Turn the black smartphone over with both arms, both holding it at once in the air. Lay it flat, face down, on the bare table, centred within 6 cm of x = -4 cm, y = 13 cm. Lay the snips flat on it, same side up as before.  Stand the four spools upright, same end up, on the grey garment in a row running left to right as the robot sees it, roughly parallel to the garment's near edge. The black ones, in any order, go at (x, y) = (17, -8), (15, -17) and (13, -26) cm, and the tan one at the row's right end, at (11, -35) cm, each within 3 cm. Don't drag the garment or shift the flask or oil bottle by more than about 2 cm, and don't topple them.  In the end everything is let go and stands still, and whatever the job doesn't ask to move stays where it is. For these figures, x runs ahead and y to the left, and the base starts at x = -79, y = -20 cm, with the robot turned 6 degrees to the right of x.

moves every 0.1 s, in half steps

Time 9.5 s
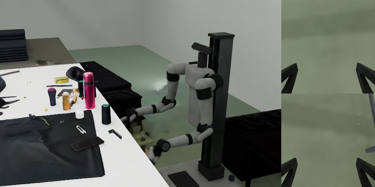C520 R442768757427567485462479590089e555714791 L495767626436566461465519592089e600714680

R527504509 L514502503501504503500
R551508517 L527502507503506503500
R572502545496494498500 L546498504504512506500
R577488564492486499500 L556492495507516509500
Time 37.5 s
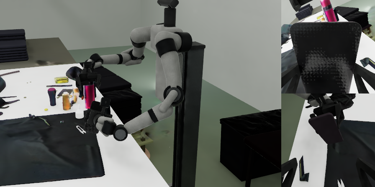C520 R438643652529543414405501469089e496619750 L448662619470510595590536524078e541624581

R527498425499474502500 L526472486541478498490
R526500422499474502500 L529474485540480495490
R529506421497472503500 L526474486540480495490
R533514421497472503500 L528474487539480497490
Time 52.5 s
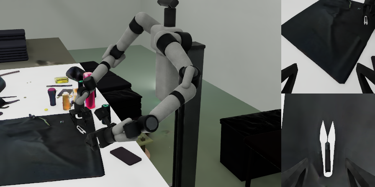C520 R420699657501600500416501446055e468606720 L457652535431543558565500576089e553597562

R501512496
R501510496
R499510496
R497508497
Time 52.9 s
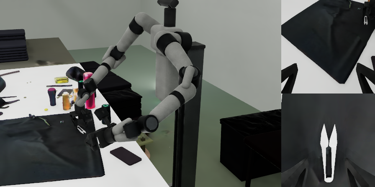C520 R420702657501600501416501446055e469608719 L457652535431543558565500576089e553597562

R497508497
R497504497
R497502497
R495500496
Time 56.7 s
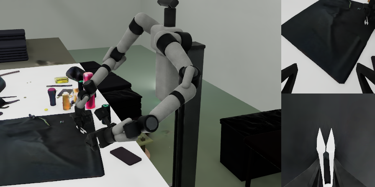C520 R420704657501600500416501446019e469609718 L457652535431543558565500576089e553597562

hold
hold
hold
R503472497
R504448495
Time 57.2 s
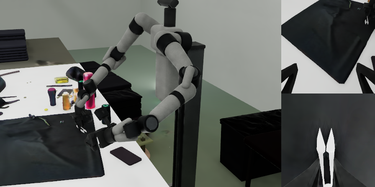C520 R420701656501600500416501445019e469608718 L457652535431543558565500576089e553597562

R528440463499496502490
R555452441
R586474416501492498490
R590484403500492500490
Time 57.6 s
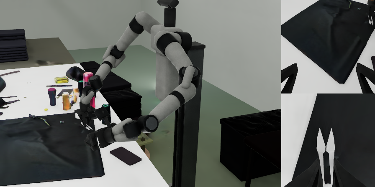C520 R432694645501600501418502443019e468606716 L457652535431543559565500576089e553597562

R585488401499492502490
R587490400497492501490
R587492400497492501490
R591494401498492499490
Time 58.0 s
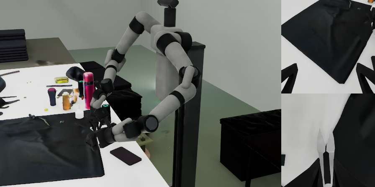C520 R448692626500600501421500439019e469610704 L457652535431543559565500576089e553597562

R592496404498494499490
R590496405498494499490
R590494403498492499490
R593492402498492499490
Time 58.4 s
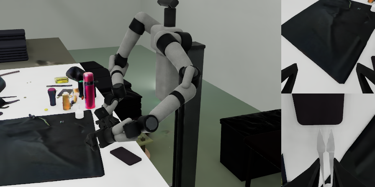C520 R464693609500600501424501435019e474614688 L457652535431543559565500576089e553597562

R593496402498494499490
R592500404498494499490
R578516420498494499490
R565528432
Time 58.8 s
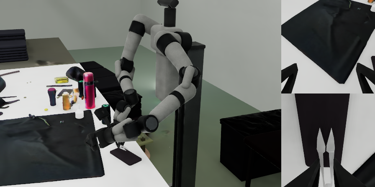C520 R479695592501600501426501432019e483616672 L457652535431543559565500576089e553597562

R537540462
R521544484
R506524494
R503506497
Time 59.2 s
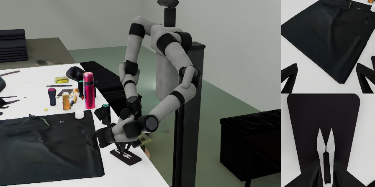C520 R483703590501600501427501432019e488618668 L457652535431543559565500576089e553597562

R502494494
R502496494
R501496496
R501496496
R499496497
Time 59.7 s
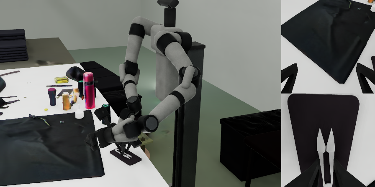C520 R483703590501600501427501432019e488618668 L457652535431543559565500576089e553597562

R499496497
R501496498
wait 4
R500498500500498500540
R500498500500498500540
R500498500500498500540
